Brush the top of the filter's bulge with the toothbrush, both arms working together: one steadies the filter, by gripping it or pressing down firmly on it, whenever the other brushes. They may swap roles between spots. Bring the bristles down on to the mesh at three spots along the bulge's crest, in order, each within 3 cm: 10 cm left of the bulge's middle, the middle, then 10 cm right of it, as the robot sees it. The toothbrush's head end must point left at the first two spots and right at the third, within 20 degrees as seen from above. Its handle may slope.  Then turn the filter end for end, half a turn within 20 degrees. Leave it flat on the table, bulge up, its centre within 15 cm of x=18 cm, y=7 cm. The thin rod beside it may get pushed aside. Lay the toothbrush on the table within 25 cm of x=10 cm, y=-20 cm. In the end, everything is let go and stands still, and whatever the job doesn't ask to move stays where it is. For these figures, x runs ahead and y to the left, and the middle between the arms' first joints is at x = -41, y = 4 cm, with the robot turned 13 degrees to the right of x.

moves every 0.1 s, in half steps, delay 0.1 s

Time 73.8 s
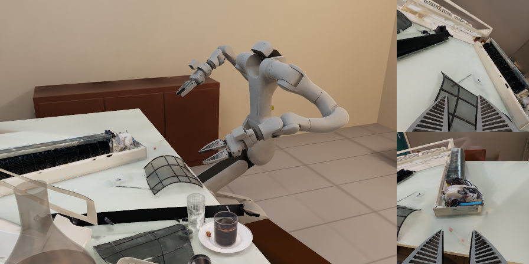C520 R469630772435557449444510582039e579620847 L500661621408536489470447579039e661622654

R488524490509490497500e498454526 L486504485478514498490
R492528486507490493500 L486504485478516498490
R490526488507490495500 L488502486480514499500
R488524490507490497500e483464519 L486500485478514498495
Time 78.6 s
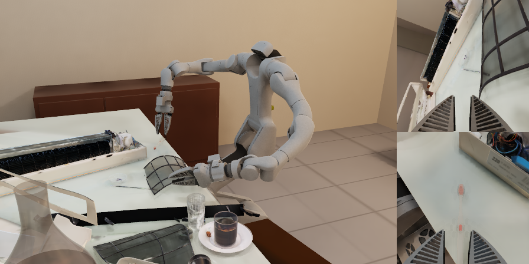C520 R444683754490593464404500526039e511610835 L468675596410530530537591519024e605617610

R495508495 L492500501491506505500
R495506495e497516491 L492498499491504505500
R495502495 L494500501495504503500
R502508498 L496504501
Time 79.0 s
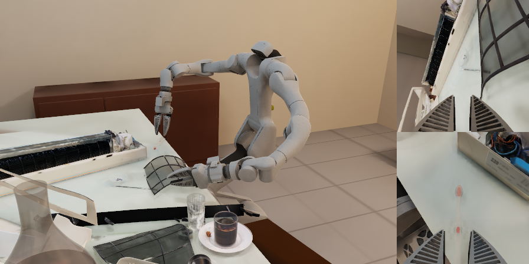C520 R443684753490593464403499526039e511612834 L467675595410530532535593513024e602617610

R500508500 L494502501
R500510500 L496504501
R500508498 L498506502
R498506498 L496504501
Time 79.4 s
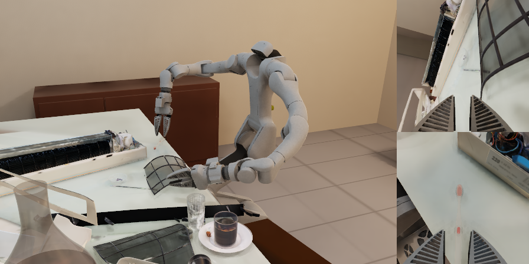C520 R443685753490593464404500526039e511613833 L466676595410529532535593513024e600617610

R498506498 L495504503e497490495
R496506497 L495506503e497490495
R494506497 L495498493
R494506497 L495500495
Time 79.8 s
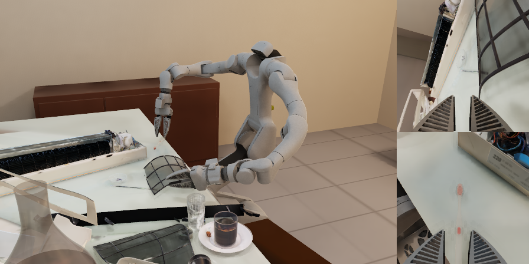C520 R443687753491593464404500526039e511614833 L465677596410529532535593513024e599616609

R494504497 L496504499
R496502497 L498504502
hold
hold
